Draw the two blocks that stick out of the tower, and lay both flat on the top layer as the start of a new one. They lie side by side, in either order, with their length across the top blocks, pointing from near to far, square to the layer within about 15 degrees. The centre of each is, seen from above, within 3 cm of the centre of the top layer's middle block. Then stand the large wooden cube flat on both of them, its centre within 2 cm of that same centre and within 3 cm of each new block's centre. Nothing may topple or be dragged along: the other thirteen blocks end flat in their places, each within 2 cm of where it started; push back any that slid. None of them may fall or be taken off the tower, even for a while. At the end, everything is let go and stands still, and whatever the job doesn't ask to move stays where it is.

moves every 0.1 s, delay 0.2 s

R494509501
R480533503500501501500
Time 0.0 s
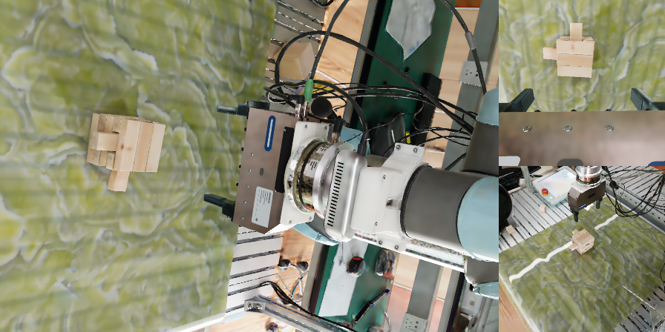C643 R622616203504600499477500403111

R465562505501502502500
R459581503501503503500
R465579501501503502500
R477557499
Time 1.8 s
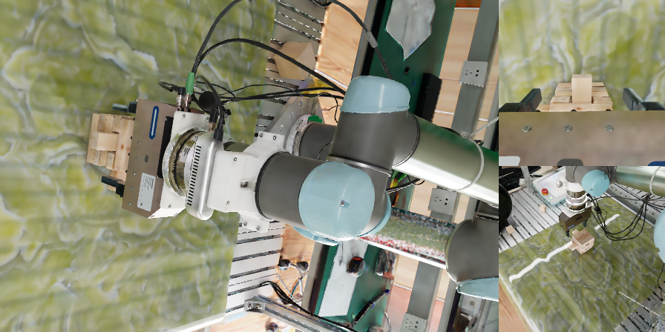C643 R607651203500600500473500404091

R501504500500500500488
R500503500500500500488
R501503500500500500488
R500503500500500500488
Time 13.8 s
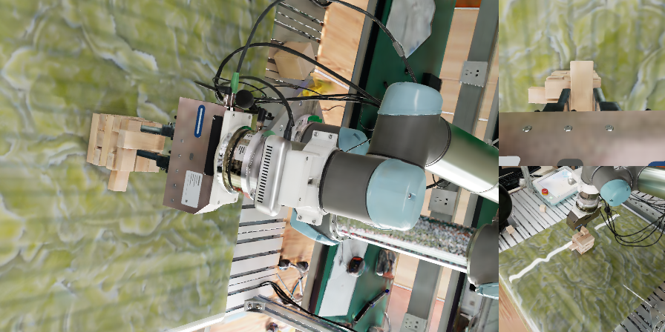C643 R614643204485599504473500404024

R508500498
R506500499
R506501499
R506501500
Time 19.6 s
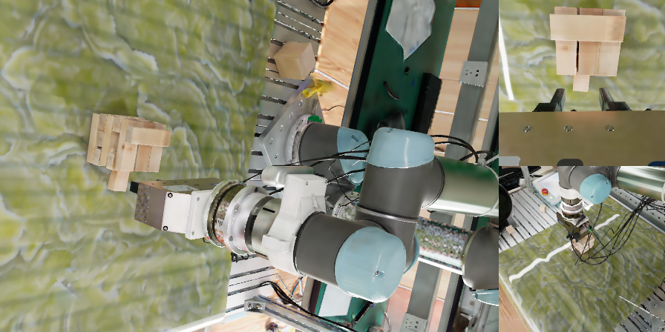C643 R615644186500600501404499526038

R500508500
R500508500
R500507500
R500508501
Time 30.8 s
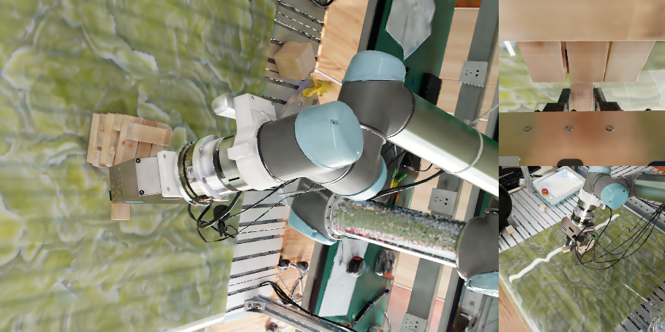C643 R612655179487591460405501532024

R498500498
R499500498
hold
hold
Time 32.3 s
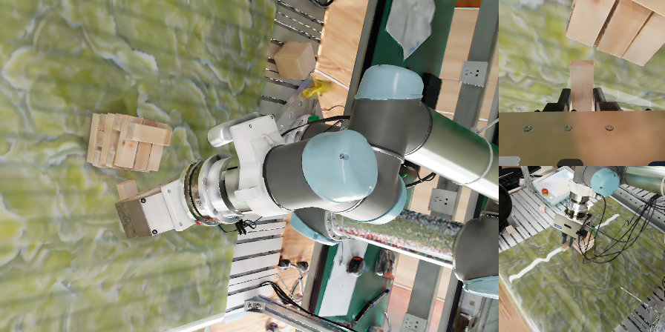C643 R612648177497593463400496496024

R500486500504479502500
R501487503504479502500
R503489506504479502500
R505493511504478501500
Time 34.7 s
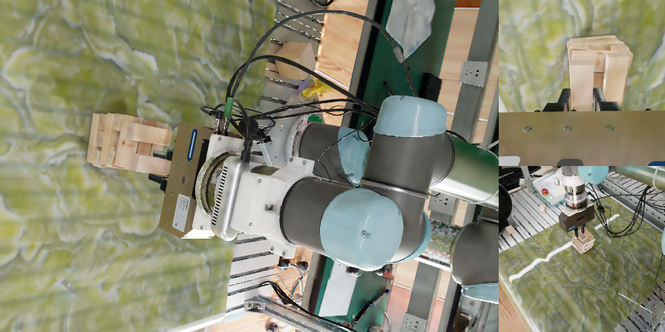C643 R619642194515599495468500405024

R501504502
R501505502
R501504502
R501504502
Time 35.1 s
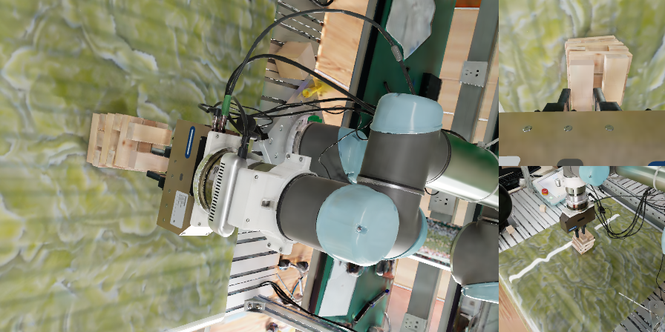C643 R619643195515599495468500405024

R501504502
R500503502
R500503501
R501504501
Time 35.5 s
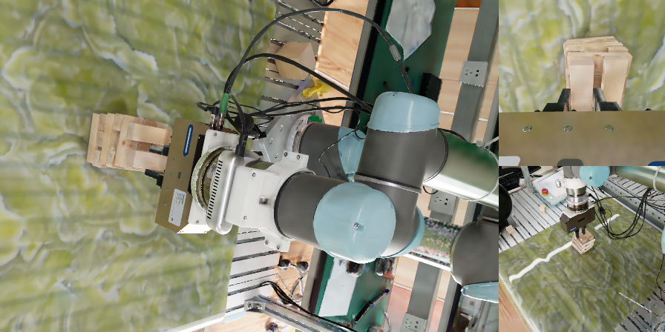C643 R619644195514599495468500405024

R501504501
R501504501
R500503501
R500504501
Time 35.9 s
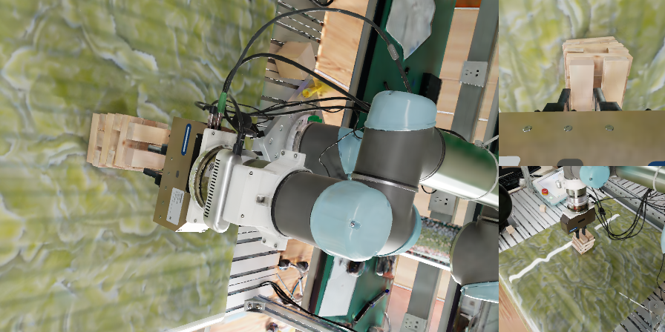C643 R619645195514599495468500405024

R500504501
R501504501
R501503501500500500514
R501502501500500500506
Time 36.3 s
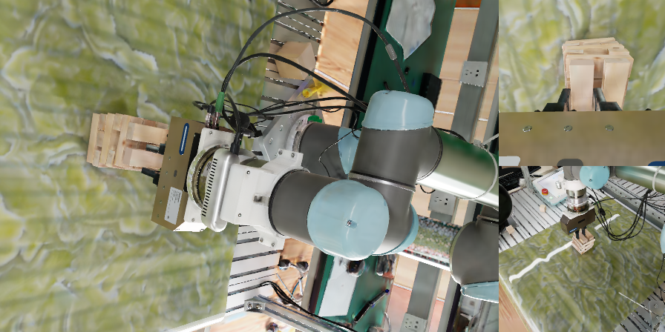C643 R619646195514599495468500405024

hold
hold
hold
hold
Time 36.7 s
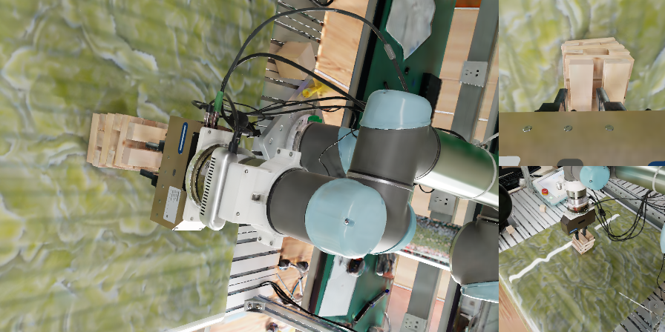C643 R619646196514599495468500405031

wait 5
R499497500
R499494500
R498490500
R498488500
R497487501500500500540
R497486501500500500540
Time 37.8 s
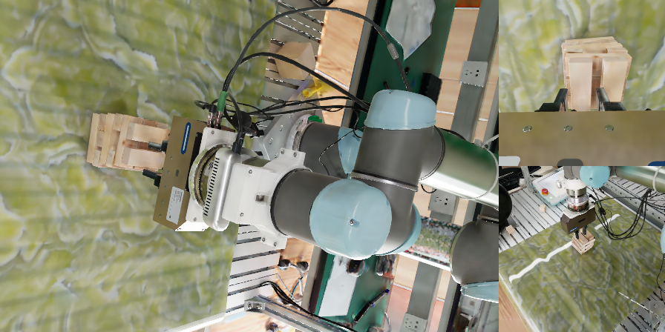C643 R619644196515599495468500405031

R497486501500500500540
R497486500500500500529
R498491500500500500516
R498496500500500500505
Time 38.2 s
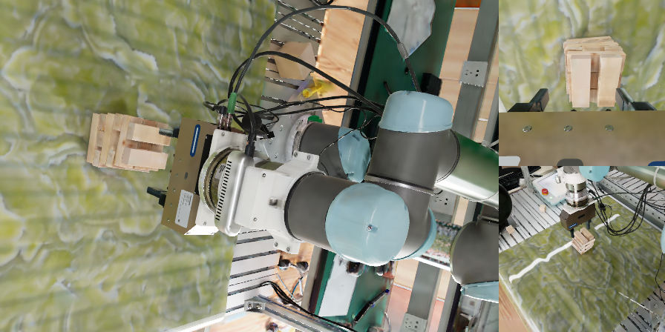C643 R619639196515599495468500405081

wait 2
R503499504
R512496514500502501500
R526492530500504501500
R542488543500507502500
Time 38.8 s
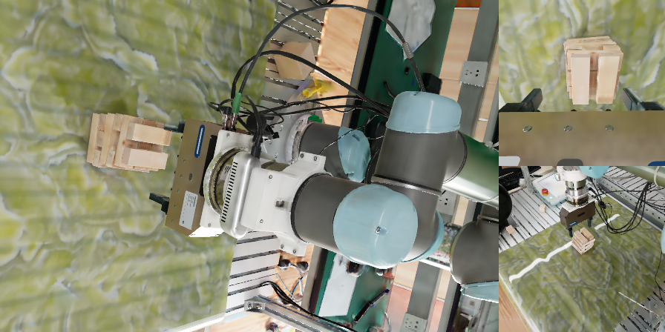C643 R619638197515599495467500405091

R557486553500508502500
R572485556500510502500
R584485556500511503500
R595488550500513503500
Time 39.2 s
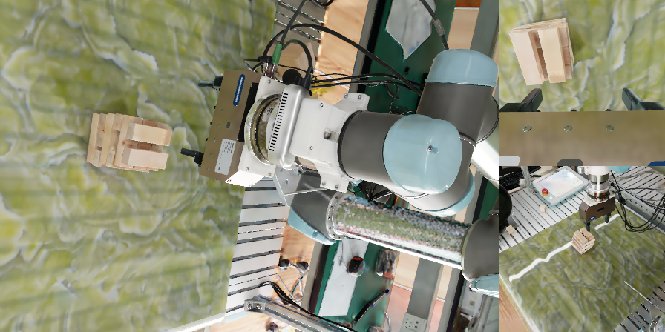C643 R635633213512599494459499409091

R602491541500514503500
R605496530501515503500
R605500518502515503500
R601506506502515503500
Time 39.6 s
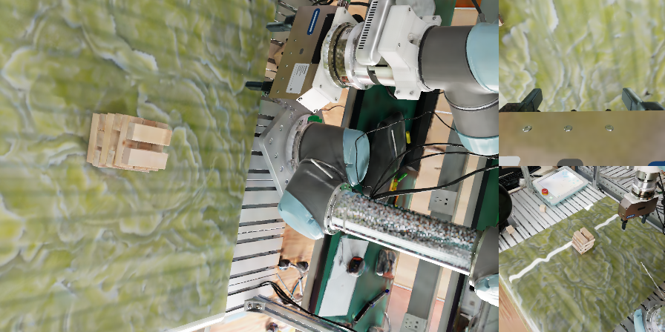C643 R665630231508599493447498415091

R594511495502515503500
R585517486502514502500
R574521480503514502500
R563524477503513501500
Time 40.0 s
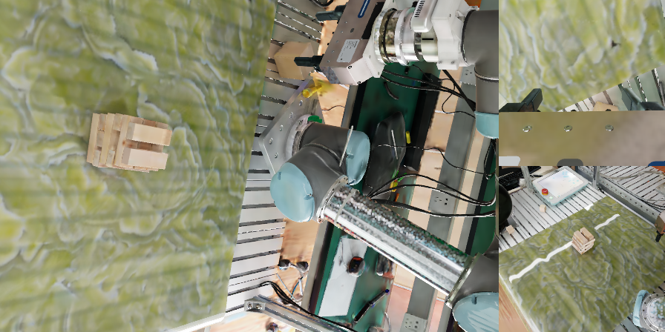C643 R702631235503600494432497427091

R552525476503513501500
R541525477503511500500
R532524479502510500500
R524521483502507500500
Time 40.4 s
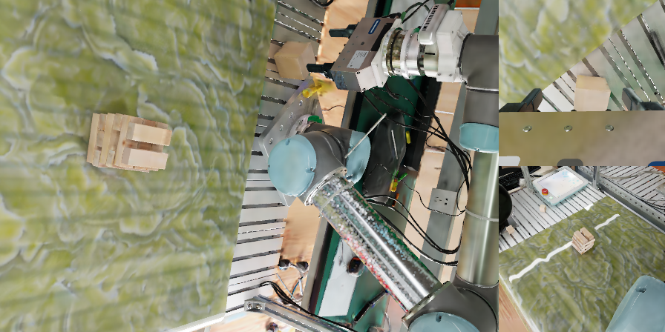C643 R727639228500600497420499440091

R517516488501506500500
R509510493501503500500
R503505497
R501501499
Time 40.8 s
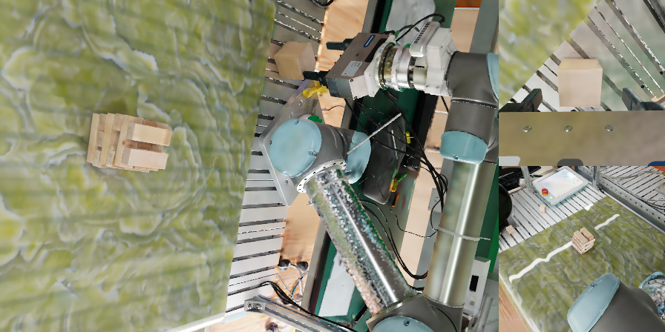C643 R738647222500600500414500449091

hold
hold
hold
hold
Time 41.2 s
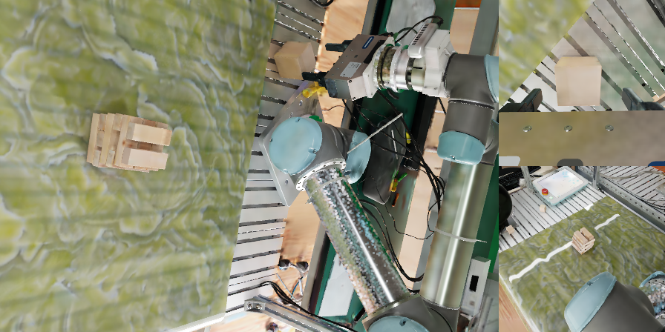C643 R738648221500600500414500449091

R498504500
R497507500
R496509500
R497508499
R498508499500499500493
R499507500500499500493
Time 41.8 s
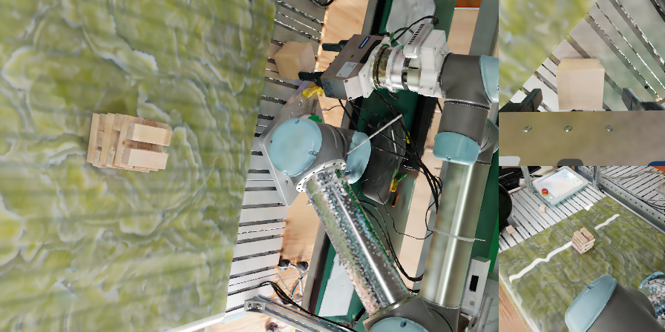C643 R737650221500600500414500449091

R499506500
R499506500
R499506500
R499505500
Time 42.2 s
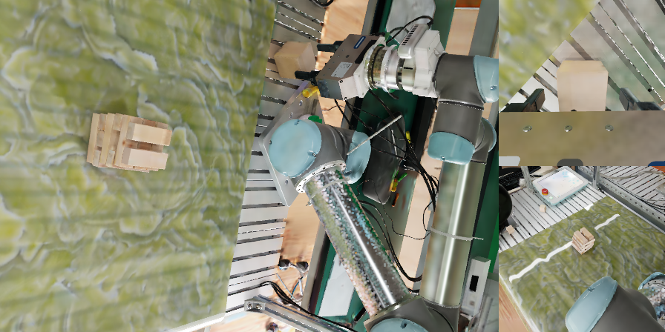C643 R737652221500600500414500449085

R499505500
R500505499500500500493
R500504500500500500493
R500504500500500500493
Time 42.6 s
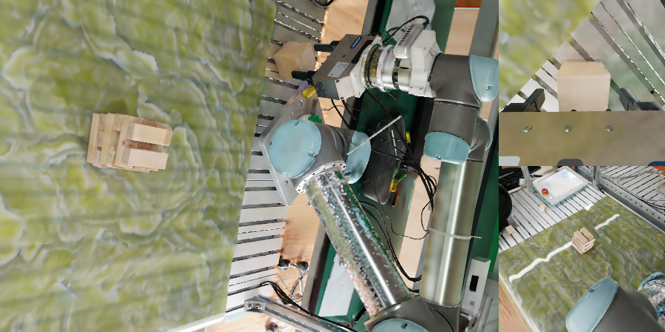C643 R737654221500600500414500449084

R500503500
R500504499
R500503500
R500504500
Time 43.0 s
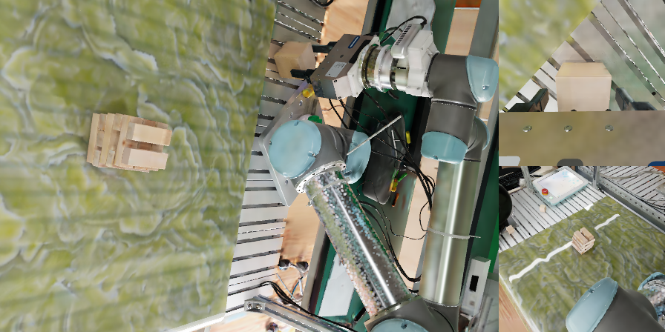C643 R737655221500600500414501449076

R500503500
R500504500
R500503500
R500504500
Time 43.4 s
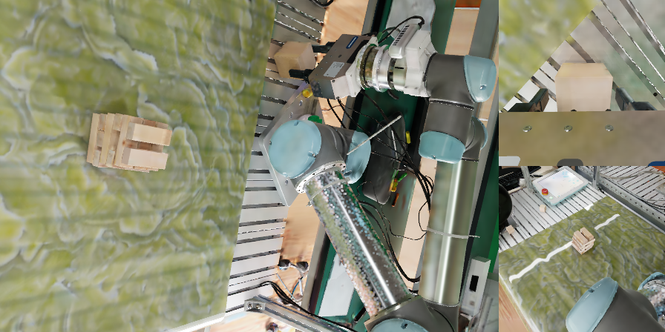C643 R737656221500600500414501449076

R500504499
R500502500499500500493
R500501500499500500493
R500500500500500500486
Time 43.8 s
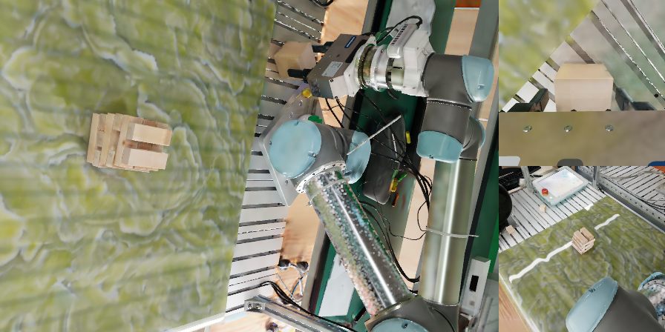C643 R737657221500600500414500449075

R500500500500500500486
R500500500500500500486
R500501500500500500486
R500500500500500500486
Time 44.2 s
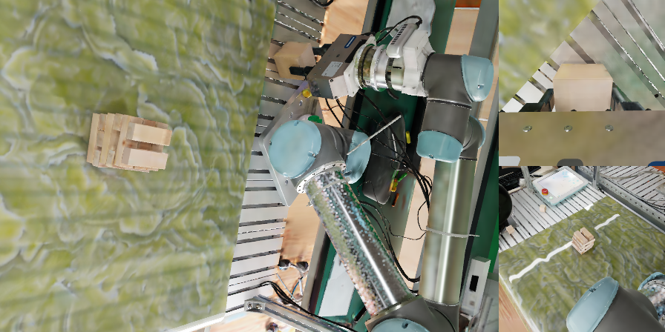C643 R737657221500600500414501449059

R500500500500500500493
R500500500500500500493
R500500500500500500493
hold
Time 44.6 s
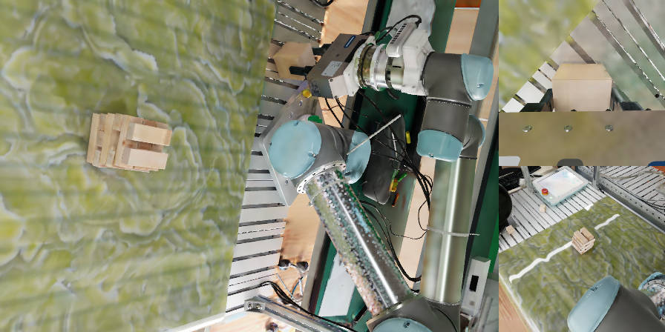C643 R737657221500600500414500449058

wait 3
R500496500
R500492500
R500487500
R500484501
R500482501
R500482501
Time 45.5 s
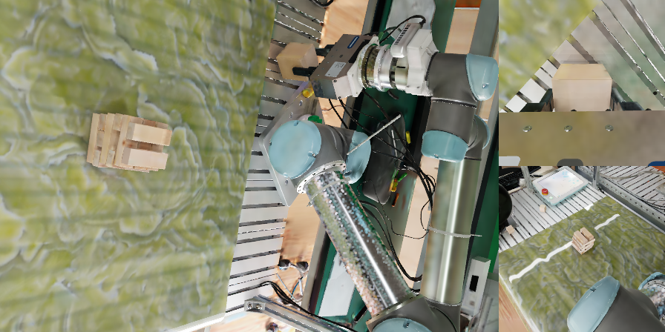C643 R737655221500600499414500449058

R500489500
R500495500
hold
hold
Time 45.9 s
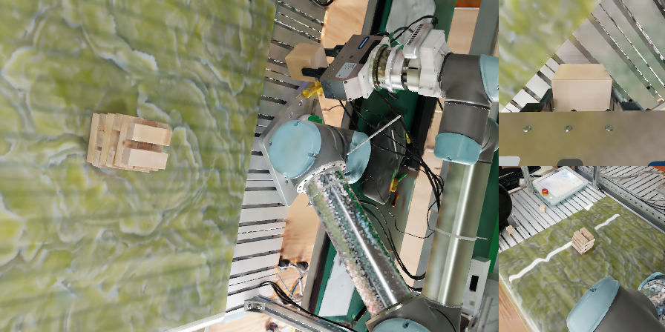C643 R737650221500600500414500449058

hold
R499498502
R496494505500498500490
R489489509500496500490
R482483514500493500490
R474478518500491500490
R466475522500489500490
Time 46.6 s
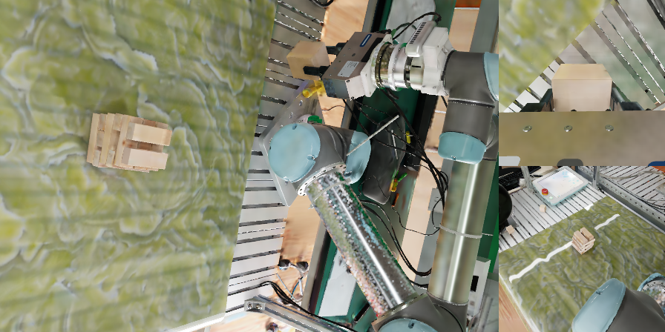C643 R734647223500600500416500446058

R457474524500488500490
R447474524500487500490
R436474522500485500490
R425476518500484499490
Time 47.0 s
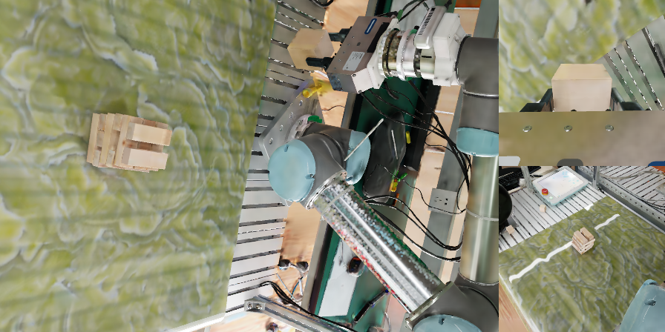C643 R720638230500600499424500435058

R416479512500484499490
R408483504500484500490
R402487494500484500490
R398491482500484500490
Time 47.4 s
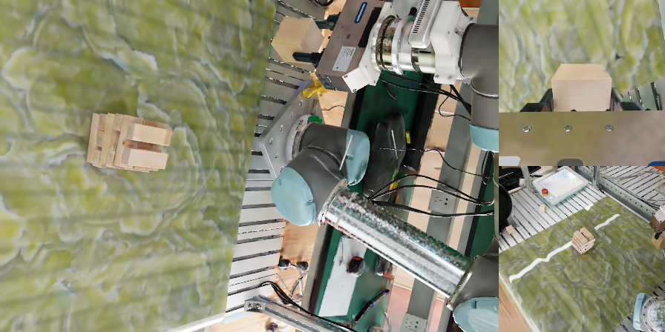C643 R692629235501600499439500421058

R398495471500485500490
R402499461500486500490
R409502454500487500490
R420505450501488500490
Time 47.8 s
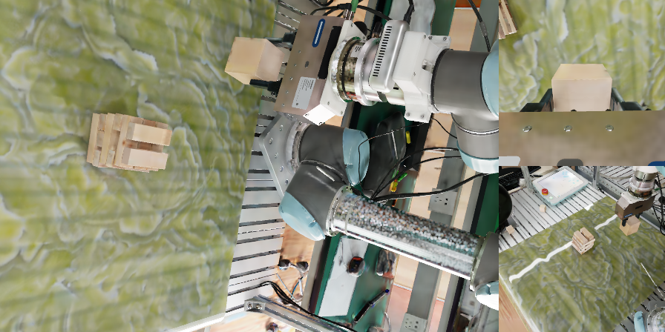C643 R660626229501600500454500411058

R432506450501490501490
R446506455500492500490
R460505464500494500490
R476503477500496500490
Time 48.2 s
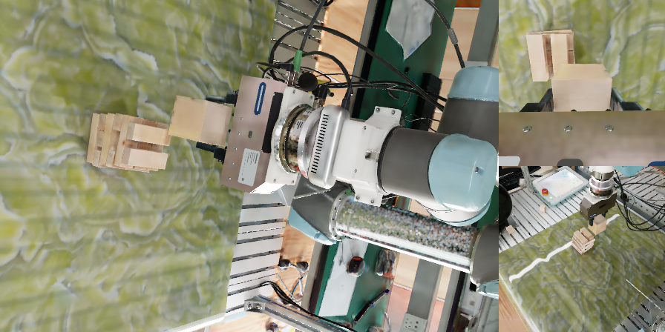C643 R628628208501600500469501405058

R490502490
R497500498
hold
hold
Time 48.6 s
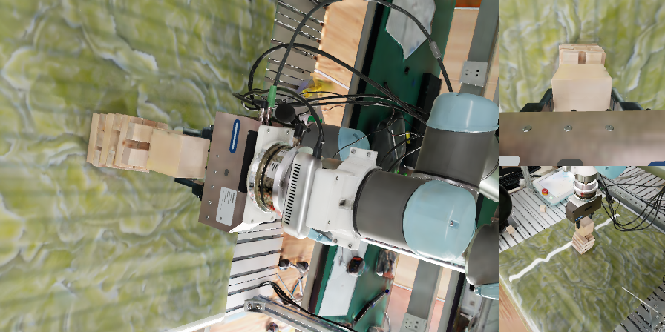C643 R620629200500600500474500403058

hold
R499503500
R499505500
R500506500
R501506500
R501506500
R500504500
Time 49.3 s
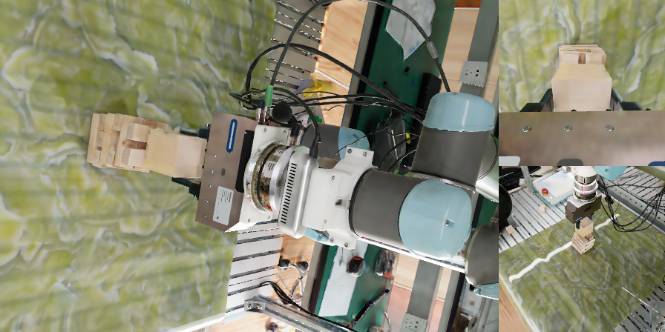C643 R620630200500600500474500403058

R500504500
R500504500
R500504500
R501504500
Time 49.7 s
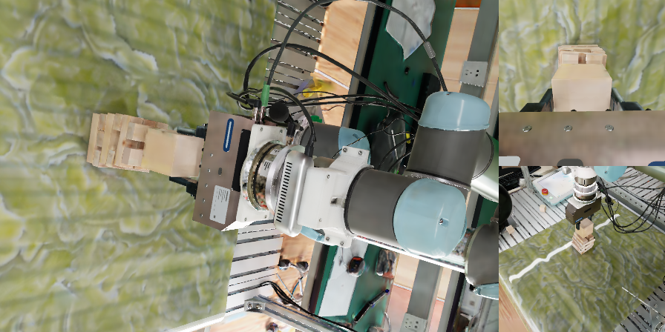C643 R620631200500600500474500403058

R501504500
R501504500
R500504500
R500503500
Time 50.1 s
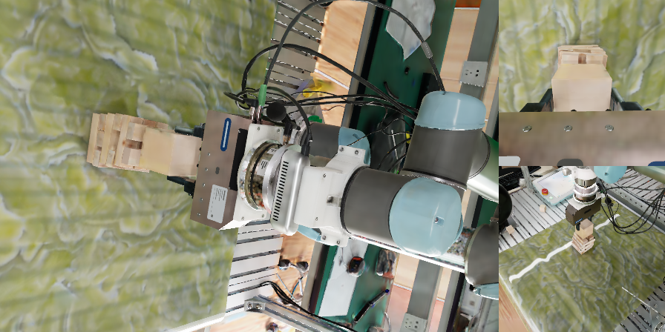C643 R620632200500600500474500403058

R500503500
R501503500
R501504500
R501504500
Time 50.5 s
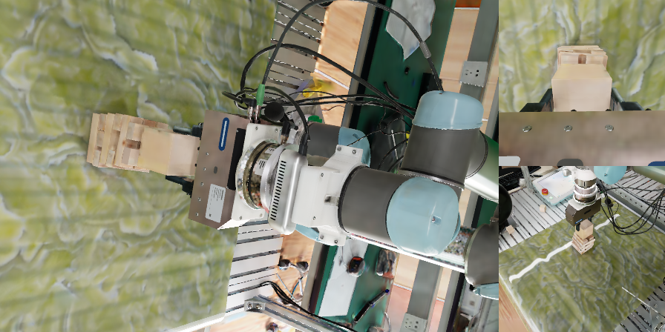C643 R620633200500600500474500403058

R500503500
R500503500
R500503500
R500502500
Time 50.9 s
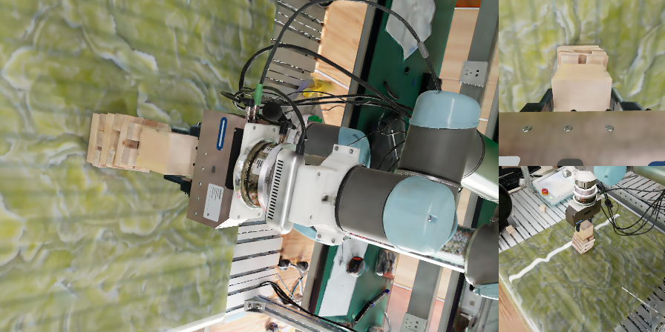C643 R620634200500600500474500403058

hold
hold
hold
R501501500500500500515
R501501500500500500515
